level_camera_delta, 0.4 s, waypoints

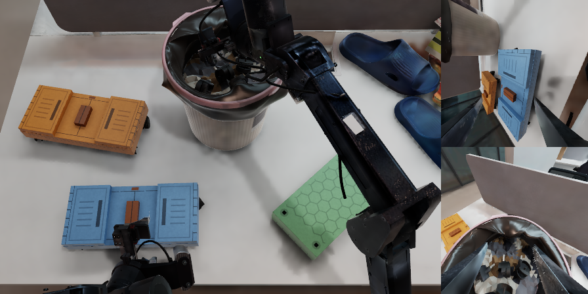R -1 541 533, -43 50 75, 87 0 50, 69. L -148 718 165, 12 65 75, 8 75 -66, 81. Camera 855, -2 89 45, 100 2 0

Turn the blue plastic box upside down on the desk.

R500500500500500500501 L463572519516493511501
